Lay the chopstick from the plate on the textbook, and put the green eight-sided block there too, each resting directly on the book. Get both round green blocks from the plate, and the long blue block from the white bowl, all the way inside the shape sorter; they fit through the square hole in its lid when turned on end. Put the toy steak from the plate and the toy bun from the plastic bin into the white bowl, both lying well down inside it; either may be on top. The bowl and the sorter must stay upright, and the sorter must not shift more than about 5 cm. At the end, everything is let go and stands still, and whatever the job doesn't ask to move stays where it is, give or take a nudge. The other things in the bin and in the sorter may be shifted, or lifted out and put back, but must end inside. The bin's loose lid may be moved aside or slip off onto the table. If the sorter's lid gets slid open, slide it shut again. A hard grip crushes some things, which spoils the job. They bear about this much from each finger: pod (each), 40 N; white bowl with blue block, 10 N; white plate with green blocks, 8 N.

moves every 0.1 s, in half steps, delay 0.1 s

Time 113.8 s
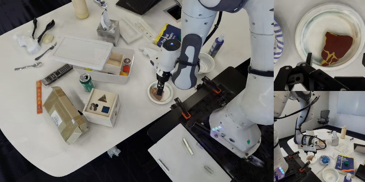C563 R531731370499600495481495402088e555563359

R494574496500510500500
R492548500500510500500
R492524504500510500500
R492508506502510500500
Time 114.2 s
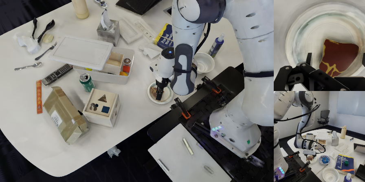C563 R532741369499600495481495402088e547573361

R492500504502510500500
R494498502502510500460
R496498500500510500460
R496498498500508500460
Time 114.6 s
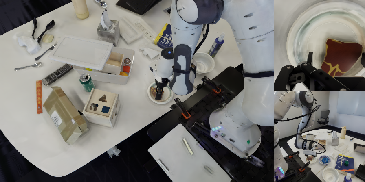C563 R531742370499600495479495402079e547574361

R498498498500506500460
R502504496500502498460
R509514489498500496460
R515520483496500494460
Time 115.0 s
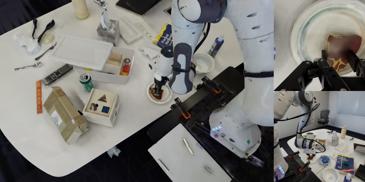C563 R529739372497600497477496403041e548572361

R517522483496500494462
R519524479496500494466
R519524479496500494468
R519526477496500494469
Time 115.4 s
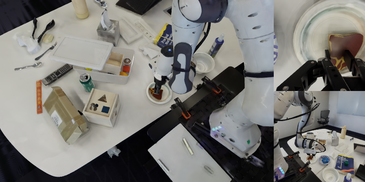C563 R528738372496600498477497403031e548572360

R517526477496500494470
R517526477496498494490
R517526477496498494490
R517526477496498494490
R517526477496498494490
R519486481494500494490
R519446483494500494490
R521406487494500494490
R521372491496498494475
R520386495496496496485
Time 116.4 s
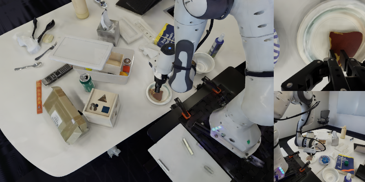C563 R528734372497600496475496403010e551568360

R524414495498496496495
R500500500500500500500
R500500500
R498510496
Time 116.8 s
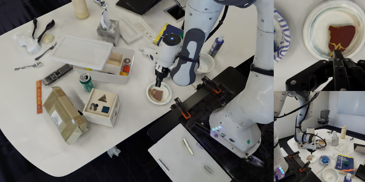C563 R528724373496600497474496404000e560558357

hold
hold
hold
hold
R500504498500500500521
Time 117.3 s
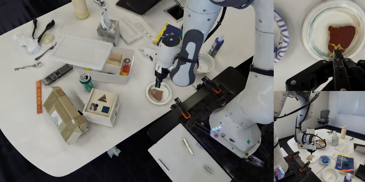C563 R528725373497600496474496403000e559559358

R502510494500500498521
R503516490500498498539
R503520488500498498529
R503522488500498498540
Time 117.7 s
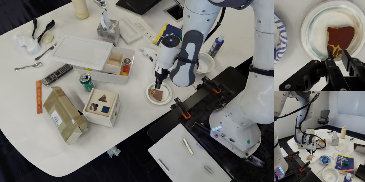C563 R528726372497600496474496404027e558559358

R503524490500498498530
R503524492500498498540
R504524494500498498531
R502536496500500500525
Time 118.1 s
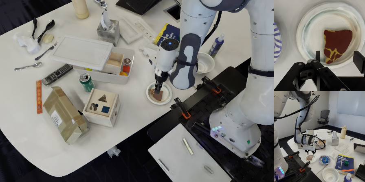C563 R529729370499600495475495403066e555562358

R500546498500500500516
R500550500500500500506
R500550500
R500544502
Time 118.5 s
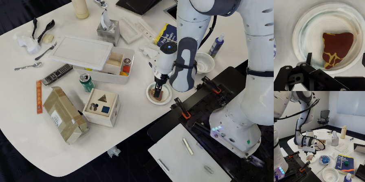C563 R529734369499600495475494403087e552566359

R500536504
R500530504
R498526504
R498524504
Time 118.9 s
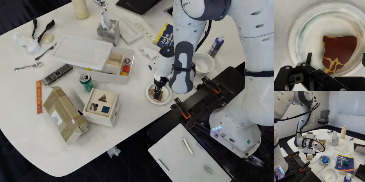C563 R529738369499600494476494403087e549571361

R500524504
R500520506
R500514506
R500510506
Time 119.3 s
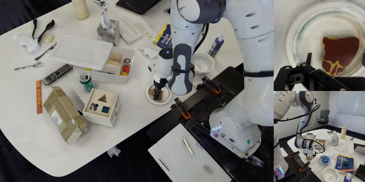C563 R529741368499600494476494403087e547574361

R500506506
R502504506
R502502504
hold
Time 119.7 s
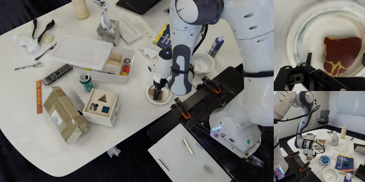C563 R529742369499600495475495403087e546575361

hold
hold
hold
hold
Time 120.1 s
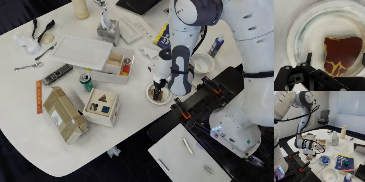C563 R529742369499600495475495403087e546575361

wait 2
R500500500500498500460
R500500500500498500460
R500500500500498500460
R500500500500500500460
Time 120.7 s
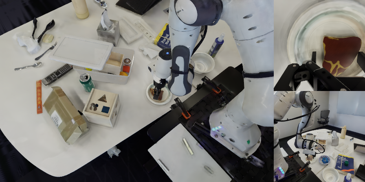C563 R529742369499600495475495403068e546575361

R500500500500500500460
R500500500500500500460
R502500500500500500460
R502500500500500500460
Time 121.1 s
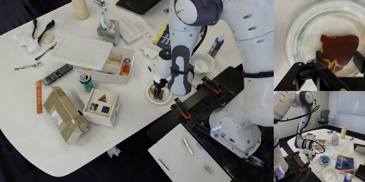C563 R529742369499600495475495403062e546574361

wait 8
R502460502
R504420508
R507380512
R509350511
R512372505
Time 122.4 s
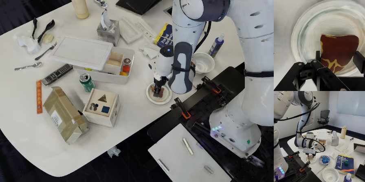C563 R528736371497600496474495404061e550569360

R516406501
R518444495
R511470487498496496490
R505482488498496496490
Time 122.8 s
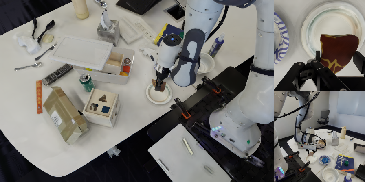C563 R529724372497600496474495404061e560558357

R504486496
R502488502
R500492504
R498496502
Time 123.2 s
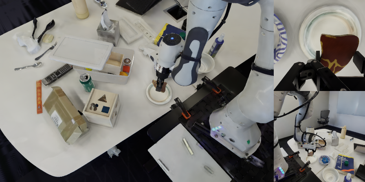C563 R530722371498600495476495403061e562556357

hold
hold
hold
hold
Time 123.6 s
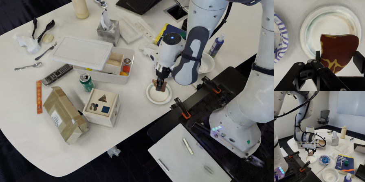C563 R530722371498600495476495403061e563555356

hold
hold
R529478518500504500490
R556456539502506498490
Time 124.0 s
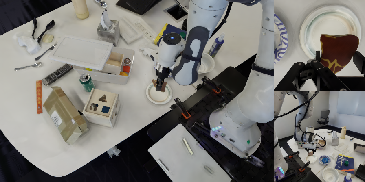C563 R530722371499600495475495403061e564555357

R580456555502508500490
R592462564504508500490
R592476560502506500490
R587488553502504500490
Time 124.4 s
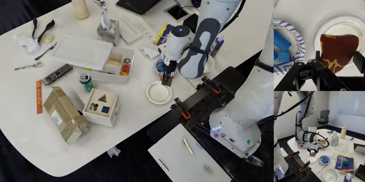C563 R540717379499600496468496405061e573552358

R583494553502502500490
R581496553502502500490
R584498555502504500490
R586498559
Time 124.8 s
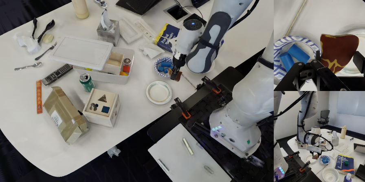C563 R552716386499600496464496407061e581551360

R586498561502502500490
R584498565504502500490
R580498567504504500490
R578498565502504500490
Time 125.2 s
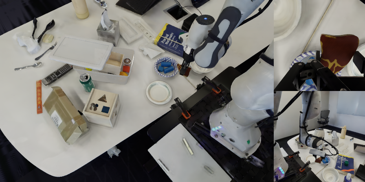C563 R565716394499600497459497409061e589551362

R578500565502502500490
R578502567502502500490
R576504567502502500490
R574506566502504500490
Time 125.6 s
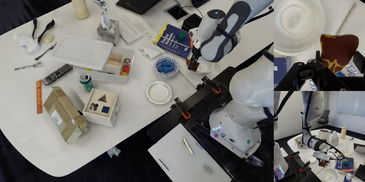C563 R578715402500600498455498411061e598551363

R572508566502504502490
R572512566500504502490
R566536560500504502490
R558560557
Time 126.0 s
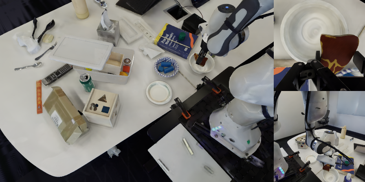C563 R590714411501600500451500413061e605551363

R543574547498502504490
R524590537
R512592527
R503588522
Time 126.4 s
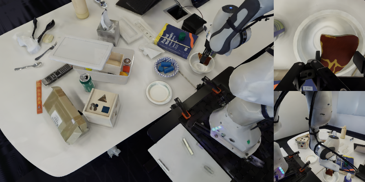C563 R597721415501600498448499415061e609557368

R497570518504496504490
R497560518504496502490
R497552518506496502490
R499548520506496502490
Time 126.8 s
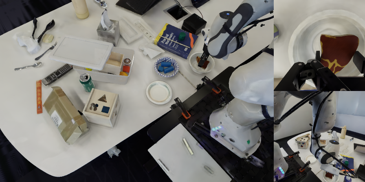C563 R597729415500600497448498414061e608564375

R499544518506498502490
R501542518
R501540516
R501540516
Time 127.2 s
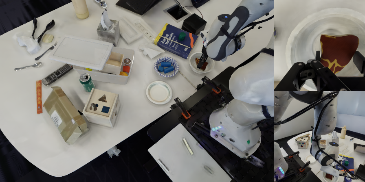C563 R597733415500600498449498414061e607567377

R501540516
R501534516
R501528516
R501522516
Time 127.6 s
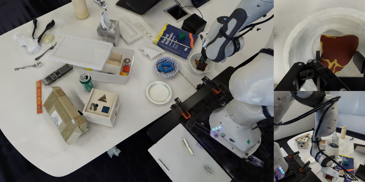C563 R597736415500600498449498414061e606570379

R501518516504500500514
R501516512504500500511
R498512508502500500511
R498508504500500500505
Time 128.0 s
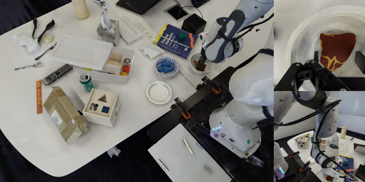C563 R597738417500600499450499414070e605572380

hold
hold
R502496498
R502496498
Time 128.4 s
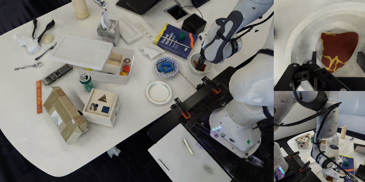C563 R597739418500600500449500414072e604573381

R502496496
R502496496
R502496496
R502496496
R502496496
R502496496
R500496496
R500496496
R498496496
R498496496
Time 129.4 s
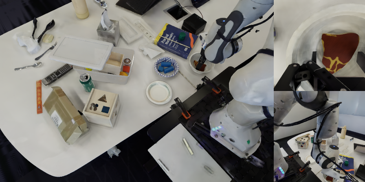C563 R597739418500600500450500414072e605573381

R498496496
R500496496
R500496498
hold
